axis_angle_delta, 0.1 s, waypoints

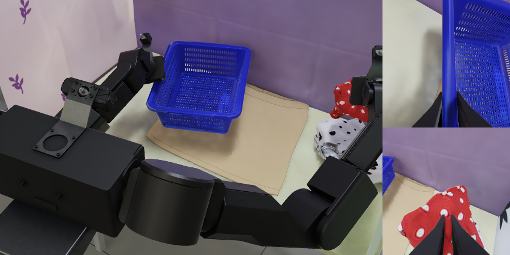R 740 -426 272, 83 28 -49, 32 -95 0, 9. L 742 145 132, 67 -10 -74, 21 -92 32, 17. Base. Camera -347 -442 1027, 68 30 -66, 41 -91 0

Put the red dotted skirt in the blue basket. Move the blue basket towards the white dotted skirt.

right position: 0.0 0.0 0.0; rotation: 0.04 0.96 0.29 0.8; gripper: 0.0
left position: -2.4 -6.6 0.8; gripper: 0.0
base: 0.0 0.0 0.1
